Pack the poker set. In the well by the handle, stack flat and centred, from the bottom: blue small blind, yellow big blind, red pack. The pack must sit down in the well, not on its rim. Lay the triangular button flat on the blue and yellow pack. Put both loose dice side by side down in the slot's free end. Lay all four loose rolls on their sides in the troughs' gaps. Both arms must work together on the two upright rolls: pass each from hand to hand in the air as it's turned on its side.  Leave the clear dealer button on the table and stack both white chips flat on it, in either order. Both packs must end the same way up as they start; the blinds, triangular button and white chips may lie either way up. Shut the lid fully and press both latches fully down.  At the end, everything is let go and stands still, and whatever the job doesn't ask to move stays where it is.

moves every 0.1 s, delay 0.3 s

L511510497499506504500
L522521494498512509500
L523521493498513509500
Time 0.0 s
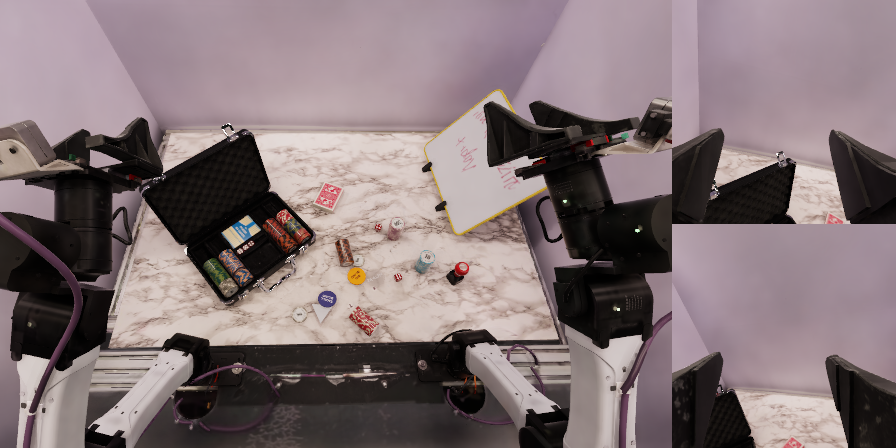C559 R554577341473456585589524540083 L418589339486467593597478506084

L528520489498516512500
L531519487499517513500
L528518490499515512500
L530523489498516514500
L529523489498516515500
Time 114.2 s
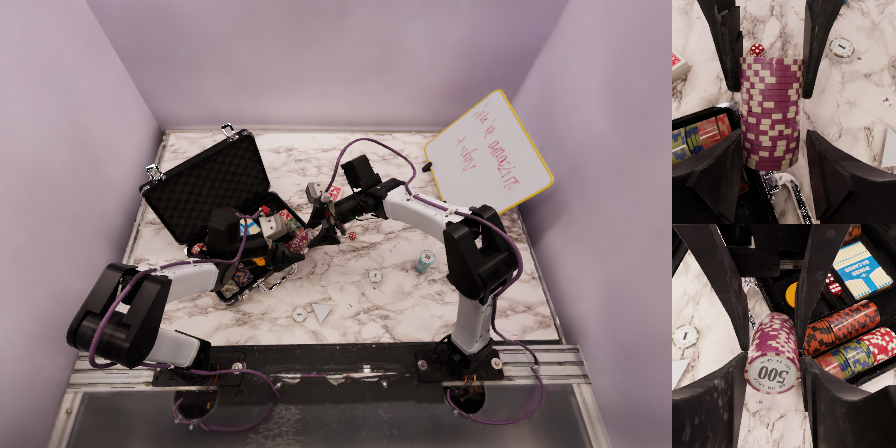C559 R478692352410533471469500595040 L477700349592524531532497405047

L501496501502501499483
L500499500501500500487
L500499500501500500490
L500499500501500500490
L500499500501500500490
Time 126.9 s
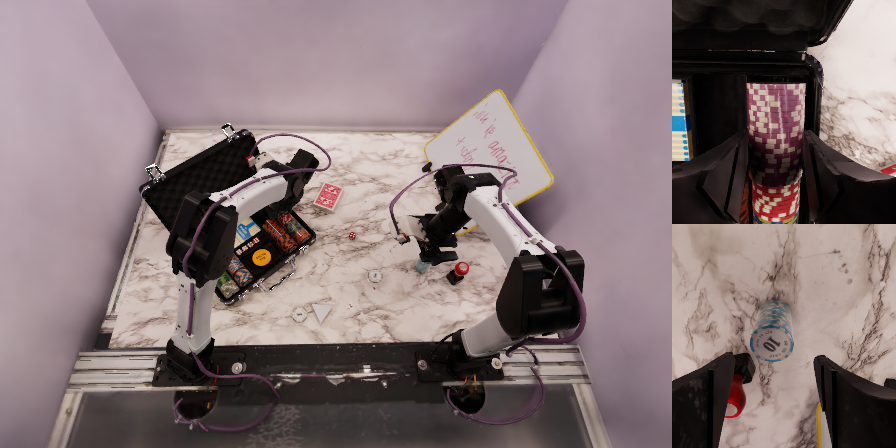C559 R555702347465593492476500597063 L454714388456578545574503567040

L500490500
L500490500
L499490500
L499490500
L500490500
L500490500
L499490500
L500490500
L500490500
L500491500
L500491500
L500491500
L500491500
L500491500
L500491501
L500491501
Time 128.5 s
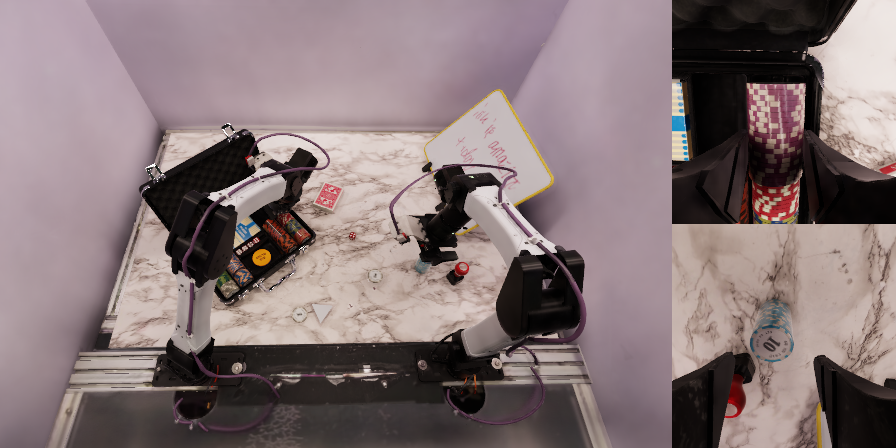C559 R555702347465593492476500597063 L454714388458579544574502567040

L500492501
L500492501
L500493501
L500495501
L500498501
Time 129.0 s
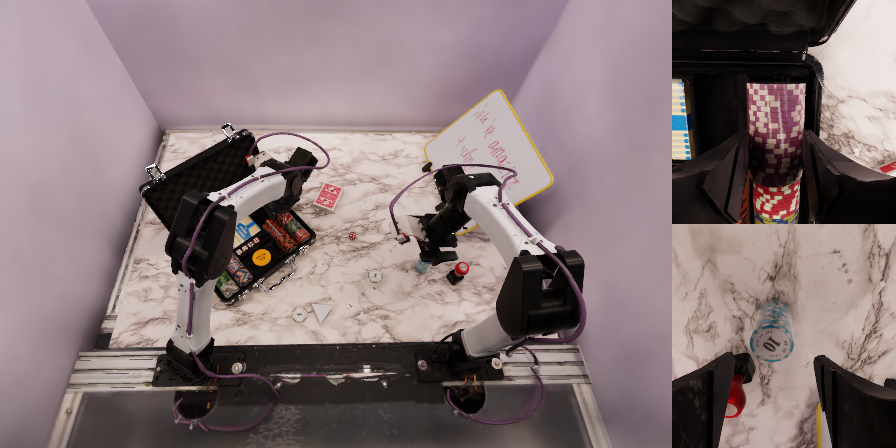C559 R555702347465593492476500597063 L454713388458579544574502567040

hold
hold
L500502501
hold
hold
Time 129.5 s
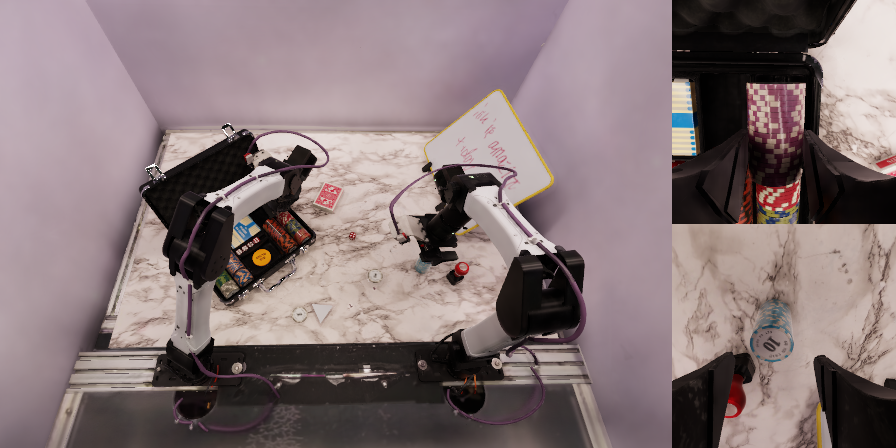C559 R555702347465593492476500597063 L454712388458579544574502567040

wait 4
R500509499 L500501501500500500514
R500519499 L500501501500500500508
R501527498 L500501501500500500506
R501535495499500501500 L498502501
R501529496 L496487501
R500521498 L496472500
R500513499 L496462500
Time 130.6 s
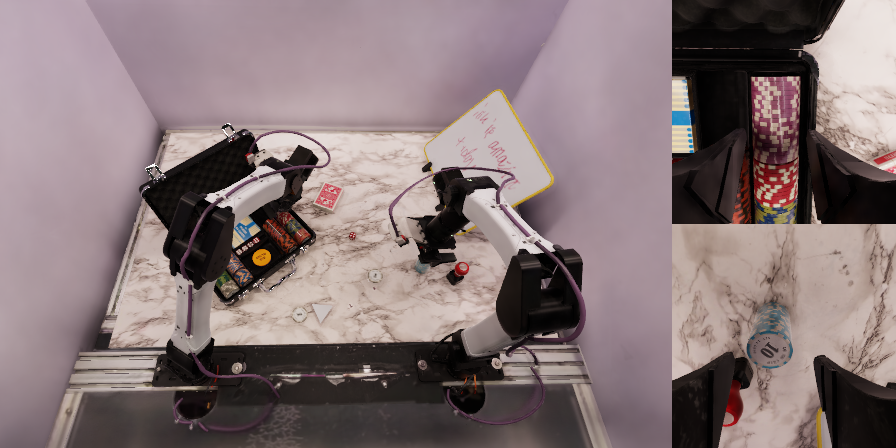C559 R555705347465593492476500597063 L455711388458579545575502566048

R501510498 L496461492501504500500
R501509495 L494468483502508501500
R501508494 L493482478503515501500
R501507493 L495494478504520501500
R501507492497500500482 L501504484507524499500
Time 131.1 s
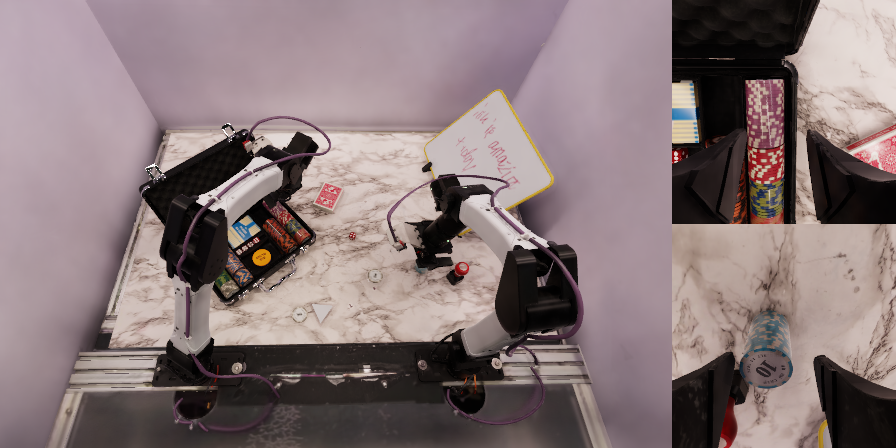C559 R555710348465594494476498597063 L456699390461578549576497565047

R501506493497500500482 L507507489509526498500
R500504496498500500470 L511507491511527496504
R500502498499499500482 L513504493512528495500
R500501499500500500487 L514502494513528495500
R500500499500500500490 L514501494513529495500
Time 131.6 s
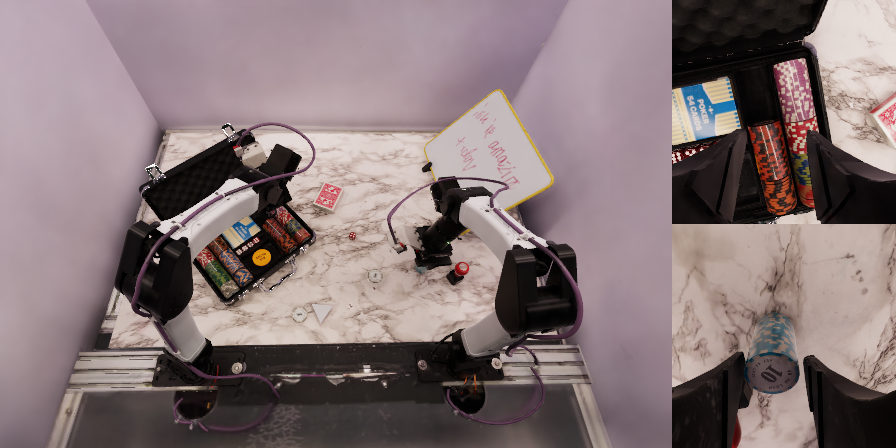C559 R555712347465593492477500597044 L452695379472574562588494547047

R499485499500500500490 L513501495512527495500
R498471498500500500490 L512502496511525496500
R496458500 L510502498510522496500
R482455503500499506490 L507503497509520496500
R467458506500499511490 L506504495509520496500
